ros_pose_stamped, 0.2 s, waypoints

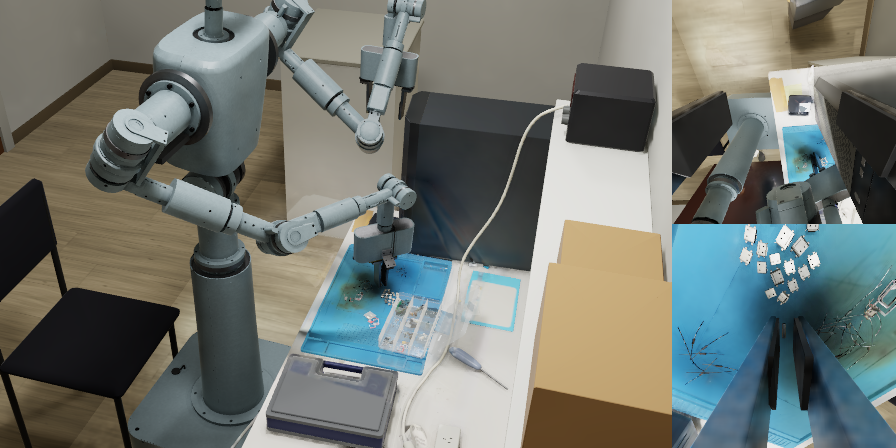R 379 120 3, -3 3 -100, -75 -66 0, 10. L 267 484 313, -3 -2 -100, 100 -3 -3, 88. Camera 836 -1473 1315, -28 77 -56, 94 34 0
right_pose: {position: {x: 0.3788, y: 0.1199, z: 0.0030}, orientation: {x: -0.911, y: 0.413, z: 0.020, w: 0.007}}
right_gripper: {position: 0.0100}
left_pose: {position: {x: 0.2675, y: 0.4838, z: 0.3125}, orientation: {x: -0.718, y: -0.696, z: 0.018, w: 0.004}}
left_gripper: {position: 0.0878}

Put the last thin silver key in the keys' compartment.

right_pose: {position: {x: 0.3795, y: 0.1200, z: 0.0010}, orientation: {x: -0.910, y: 0.413, z: 0.020, w: 0.007}}
left_pose: {position: {x: 0.2673, y: 0.4841, z: 0.3123}, orientation: {x: -0.718, y: -0.696, z: 0.017, w: 0.004}}
left_gripper: {position: 0.0876}
